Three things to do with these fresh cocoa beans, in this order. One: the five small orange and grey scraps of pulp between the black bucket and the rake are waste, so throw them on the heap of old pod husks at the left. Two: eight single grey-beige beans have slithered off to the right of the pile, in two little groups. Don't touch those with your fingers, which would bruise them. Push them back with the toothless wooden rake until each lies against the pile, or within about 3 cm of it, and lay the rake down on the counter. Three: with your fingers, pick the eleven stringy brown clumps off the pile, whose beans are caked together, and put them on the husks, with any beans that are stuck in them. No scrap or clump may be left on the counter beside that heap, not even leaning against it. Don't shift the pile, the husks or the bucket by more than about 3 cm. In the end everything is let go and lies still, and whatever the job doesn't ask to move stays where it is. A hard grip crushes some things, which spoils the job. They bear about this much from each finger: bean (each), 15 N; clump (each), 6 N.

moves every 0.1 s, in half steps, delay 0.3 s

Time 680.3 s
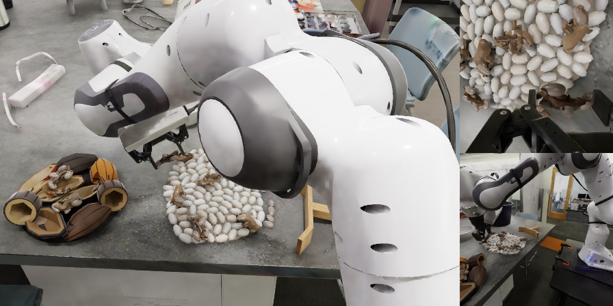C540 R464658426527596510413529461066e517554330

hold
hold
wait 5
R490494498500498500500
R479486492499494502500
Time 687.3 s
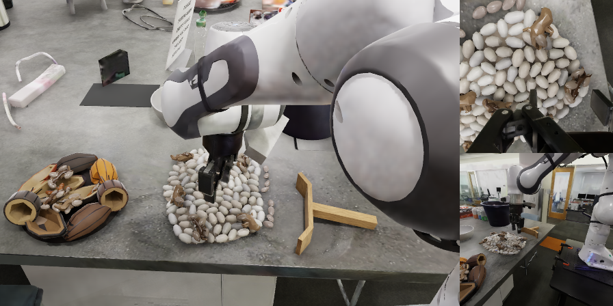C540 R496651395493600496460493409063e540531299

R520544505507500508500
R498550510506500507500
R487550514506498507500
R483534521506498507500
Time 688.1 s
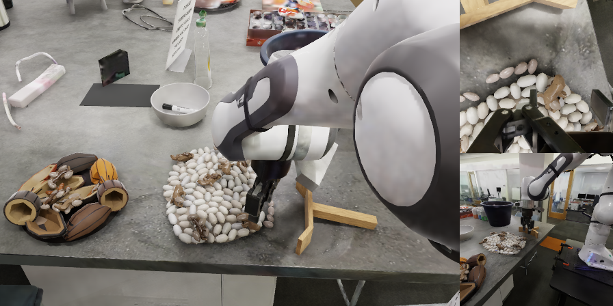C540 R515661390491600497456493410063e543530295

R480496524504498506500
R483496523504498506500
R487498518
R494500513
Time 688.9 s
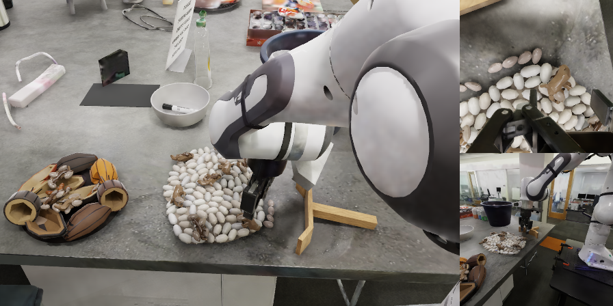C540 R512661393488599499457494410063e543531297

hold
R502498496
R502498496
R502498496
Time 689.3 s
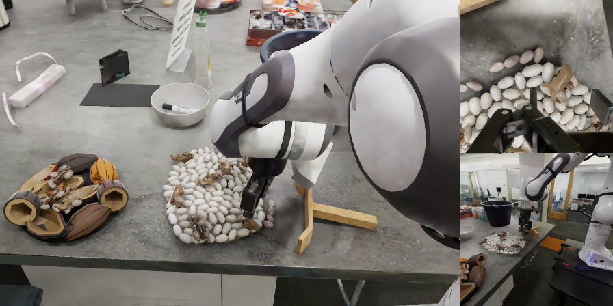C540 R512661394488599499457494410063e543531298

R502498496
R502498496
R502498496
R499512497500502500492
R499526497500502500492
R497546496500502500494
R495562496
R495566497
R495562497
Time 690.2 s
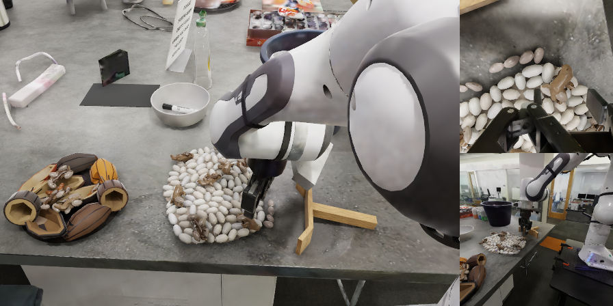C540 R512662394488599499457494410055e543531299

R496544500
R497526501
R497514501
R499506502
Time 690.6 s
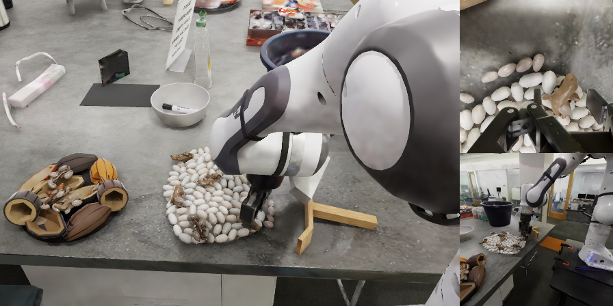C540 R512670393487599499457493410055e543532304

R499504502
R499504502
R500504500
R498504499
R498504499
R500504500
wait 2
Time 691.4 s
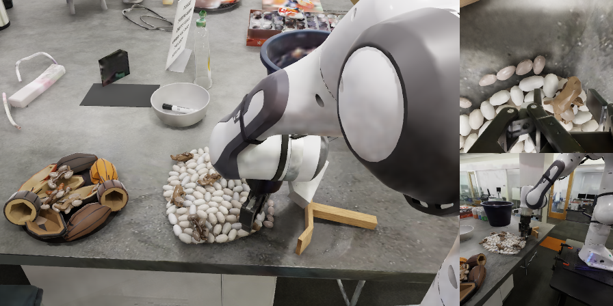C540 R512672393487599499457493410055e543533306

hold
hold
hold
hold
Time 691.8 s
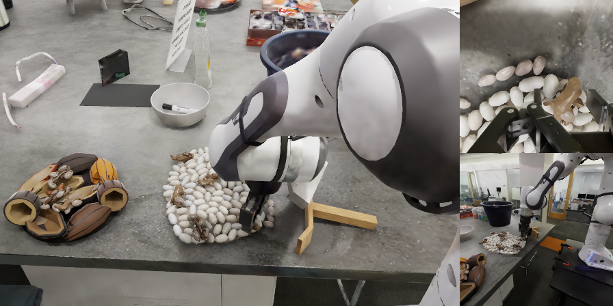C540 R512672393488599499457494410055e543533306

hold
R502498501500500500489
R502500501500500500489
R500498500500500500491
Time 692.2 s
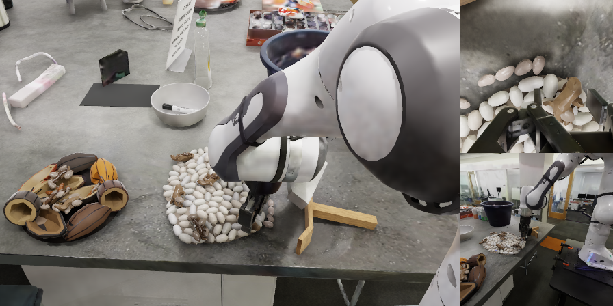C540 R511672393488599499457494410055e543533306

hold
hold
hold
hold
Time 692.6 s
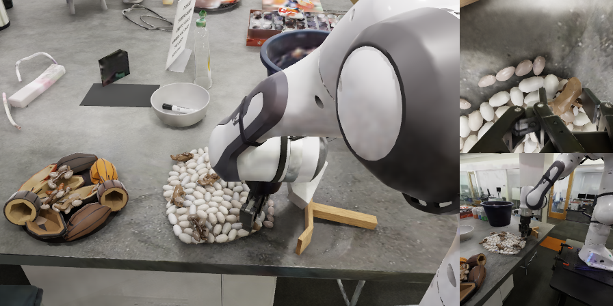C540 R512672394488599499457494410044e543533306

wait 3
R500490500
R500482500
R503456499
R505434498
R507420494
R506414492
R505430489
R503448488
R502470487
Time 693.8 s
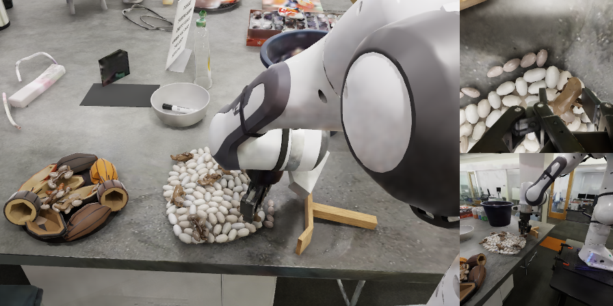C540 R512665395488599500457495410044e543532302

R500484487
R499492488
R499494488
R498494490
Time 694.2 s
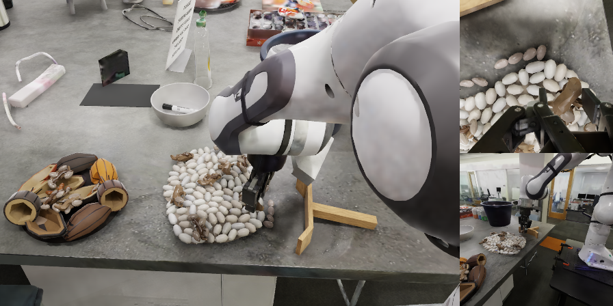C540 R513658395489599501457496410044e543530296

R498494490
R499494493
R498492495
R499494497
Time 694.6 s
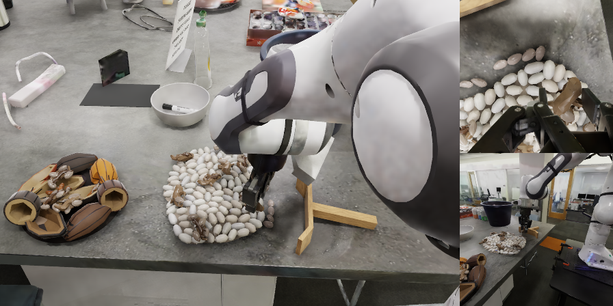C540 R513658394489599500457495410044e543530296

hold
hold
hold
hold
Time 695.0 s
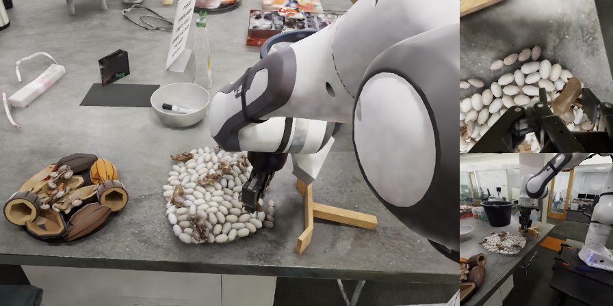C540 R512657393488599499456494410044e543530295

hold
hold
hold
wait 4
R488496503500498500500
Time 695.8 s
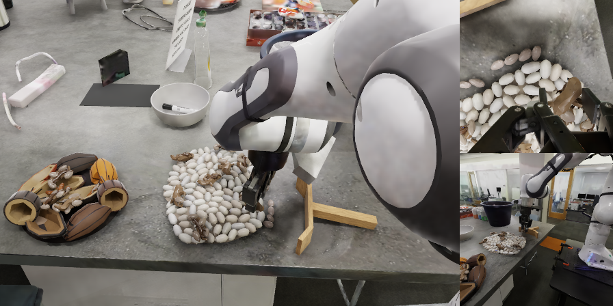C540 R513657394488599499456494410044e543530295

R478490505501496498500
R446474516501492498500
R419460526501490498500
R378454542502482496500
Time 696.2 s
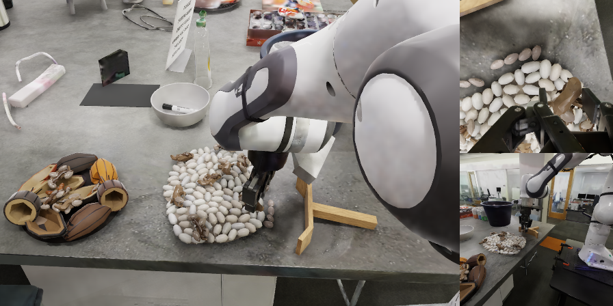C540 R512657393488599499457494410044e543530295

R349456552503476493500
R330476561504470491500
R318494567504468491500
R315510572502468492500
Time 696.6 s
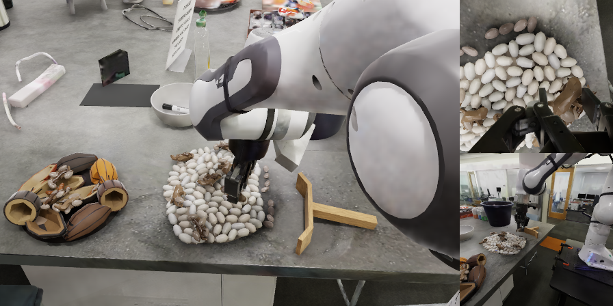C540 R500651396488599499465495407044e541531296

R316518576502468492500
R316520581502468492500
R315520583502468490500
R313520582502468490500
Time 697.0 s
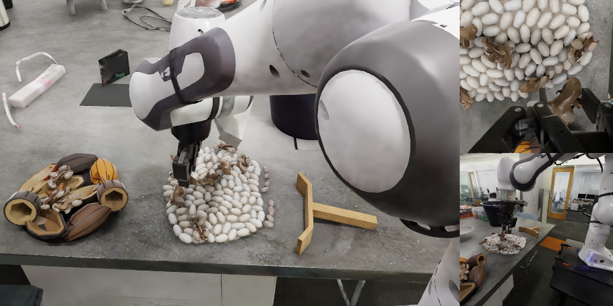C540 R474646401491600501484499401044e537534306

R312520584504468491500
R325522579504472491500
R341524575503474493500
R373532566503478493500
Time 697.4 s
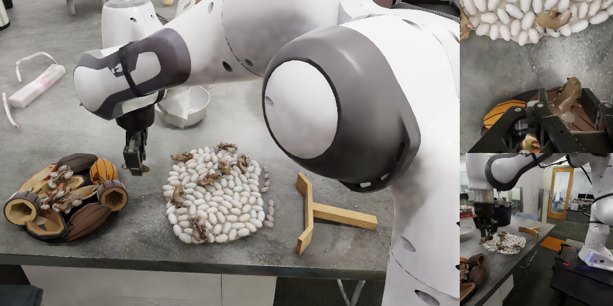C540 R448646409494600501504501400044e529544323

R401540559503480493500
R430554549503488493500
R450564540505494494500
R469574532505498494500
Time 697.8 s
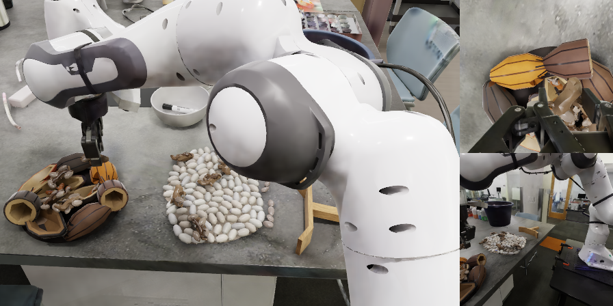C540 R426647415495600500519501402044e517558334

R482578525505500494500
R488570521507500494500
R491560520509500495500
R489542519509500495500
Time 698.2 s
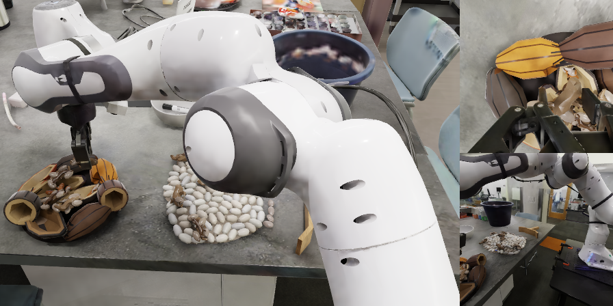C540 R420653419496600499523500403044e511568339

R490528517509500495500
R490520515511500496500
R490518515512498494500
R491518514512498494510
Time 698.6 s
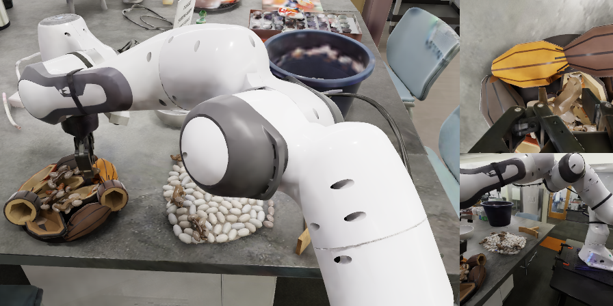C540 R420660419496600497522498403044e510571341

R491518509509500495510
R492514507505502498508
R497508505
R500502504
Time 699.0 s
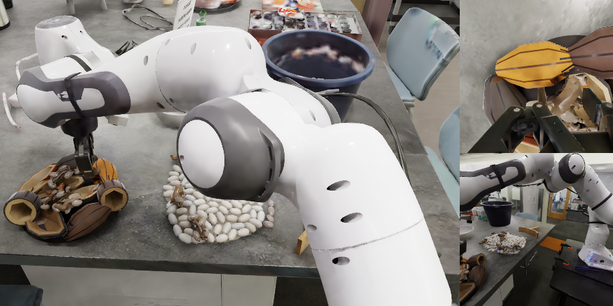C540 R419661420498600500524501403050e509572341

hold
hold
hold
hold
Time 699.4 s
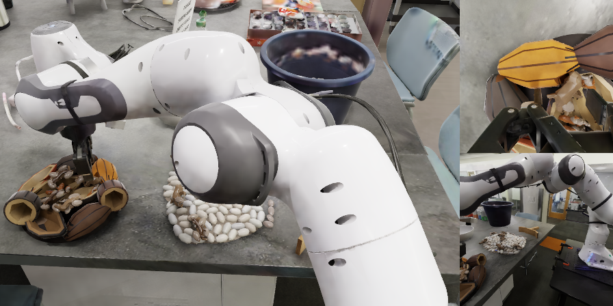C540 R418662421498600502524503403055e508573340

hold
hold
hold
hold
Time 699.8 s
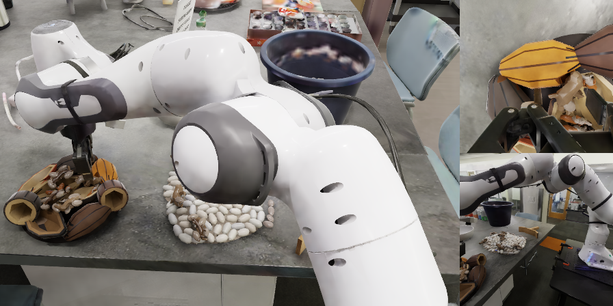C540 R418662421498600502523503403055e508573340

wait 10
R503484499
R504466500
R518440500498506499500
R531414499498512499500
R550416497495544496500
R563430492493574497500
R578456486491594496500
R592478484492604494500
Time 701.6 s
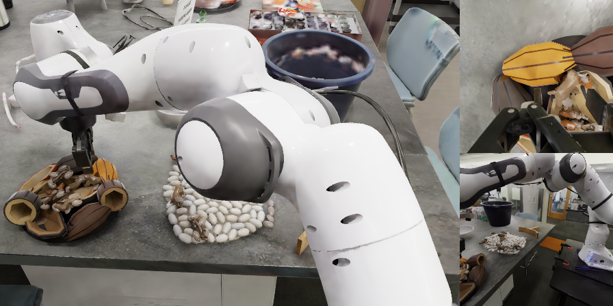C540 R420656422498600503518503402055e509571340

R601488484491608491506
R604488481494610490506
R604486481494610490505
R603482478496610489500
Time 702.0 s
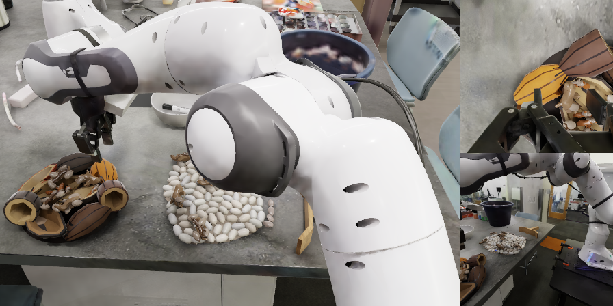C540 R430650423501600500473500404055e513564337

R603480478496610489500
R602480477499610488500
R600480476499610488500
R598482476502610487500
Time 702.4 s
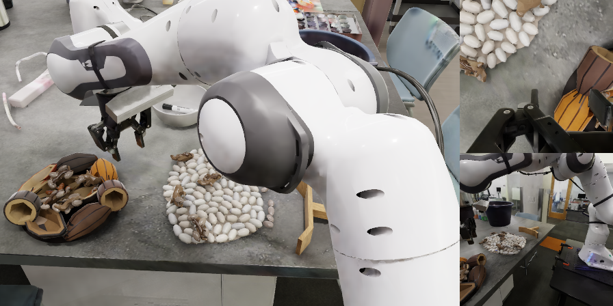C540 R444650423506600496426502433061e517558335

R595482476502610487500
R593482476504610486500
R589482476505608485500
R587482475505608485500
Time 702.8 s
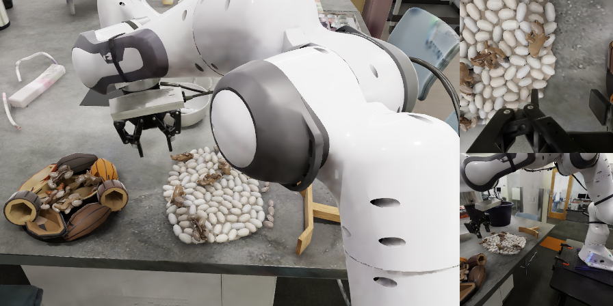C540 R460649423510599493402509484061e520553331

R567488474504594486500
R553494476505582489500
R536520475503554495500
R526542473501530498500
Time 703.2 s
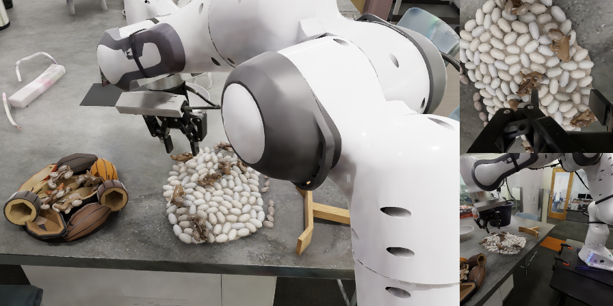C540 R475648422514598490409517538061e523550329

R513548477501514503500
R504544482501506503500
R496524489502504505500
R492506494502504505500
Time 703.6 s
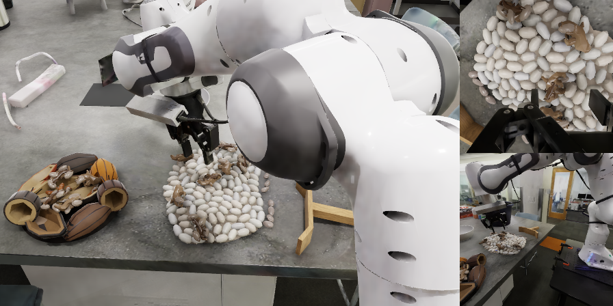C540 R482653420517598487423521561061e524548328

R489496499502502505500
R488492501
R488490501
R488490501
